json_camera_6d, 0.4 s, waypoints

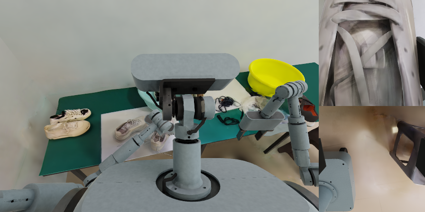R 448 157 792, -1 68 73, 100 -1 2, 88. L 25 146 934, 15 36 92, 90 33 -28, 77. Camera 885, 1 -65 -76
{"right": {"position": [0.448, 0.157, 0.792], "rotation": [-0.016, -0.734, 0.679, 1.000, -0.008, 0.015], "gripper": 0.088}, "left": {"position": [0.025, 0.146, 0.934], "rotation": [0.406, -0.871, 0.275, 0.901, 0.333, -0.277], "gripper": 0.077}}

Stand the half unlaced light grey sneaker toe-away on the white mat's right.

{"right": {"position": [0.448, 0.156, 0.792], "rotation": [-0.016, -0.734, 0.679, 1.000, -0.008, 0.016], "gripper": 0.088}, "left": {"position": [0.036, 0.133, 0.951], "rotation": [0.083, -0.942, 0.326, 0.996, 0.072, -0.046], "gripper": 0.040}}
